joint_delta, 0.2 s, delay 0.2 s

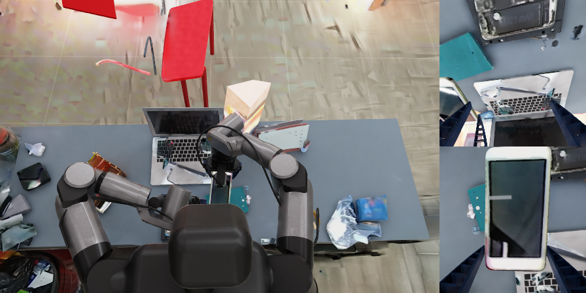R joints -86 -30 85 -58 79 -81 -38, 392 -67 140, -24 2 -97, 10 100 -1, 82. L joints -82 47 -86 -135 -128 -82 -13, 292 68 181, 30 -5 -95, 15 99 0, 101. Camera 0 -45 1351, 39 -1 -92, -3 -100 0

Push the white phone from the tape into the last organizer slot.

R459536526575431515590459 L394429483542566553545500
